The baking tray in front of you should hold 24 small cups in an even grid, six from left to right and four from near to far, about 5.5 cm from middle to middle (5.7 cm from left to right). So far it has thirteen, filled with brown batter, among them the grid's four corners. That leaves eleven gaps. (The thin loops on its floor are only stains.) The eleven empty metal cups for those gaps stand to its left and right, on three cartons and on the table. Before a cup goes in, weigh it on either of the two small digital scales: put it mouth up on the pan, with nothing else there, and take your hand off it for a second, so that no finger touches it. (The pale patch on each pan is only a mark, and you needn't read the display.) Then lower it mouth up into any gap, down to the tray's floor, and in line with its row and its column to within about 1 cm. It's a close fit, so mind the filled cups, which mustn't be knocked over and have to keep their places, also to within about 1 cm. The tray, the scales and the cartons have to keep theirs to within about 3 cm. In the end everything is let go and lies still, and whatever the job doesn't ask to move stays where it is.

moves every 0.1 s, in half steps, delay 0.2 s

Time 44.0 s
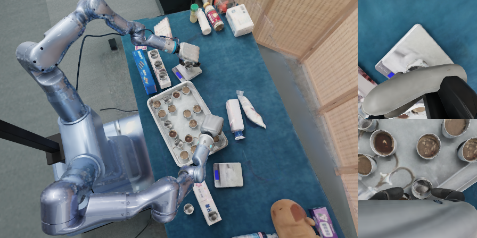C572 R533754314491600503521499598047e490662237 L511752399497599483599500486040e425655396

R503482433503510503500 L511480453500506500490
R504480425502512505500 L516480440497508501490
R503486450502510505500 L510486461
R505488451501510503519 L510490461500504500490
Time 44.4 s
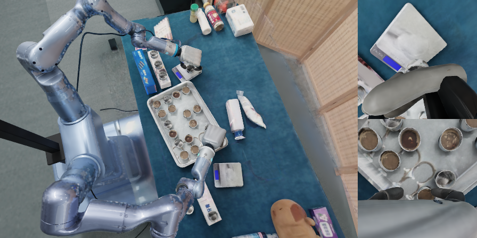C572 R533750303489599504527499596047e491657227 L512747392497599484598500482040e426652396

R499488438502510505519 L511492453500506500490
R505484423502512505512 L516488438498508499490
R504490448501508503505 L512492462
R501492451501508503500 L511496459500506500490
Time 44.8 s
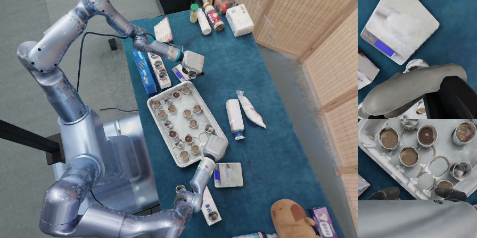C572 R534747290485599507535498594062e489653218 L515745382496598483598500478040e429649394

R499488438502510505500 L511498451500508500490
R503488420502512505500 L515496435498508499490
R502492448501506503500 L511496457
R499494451501506503500 L511498457500506500490
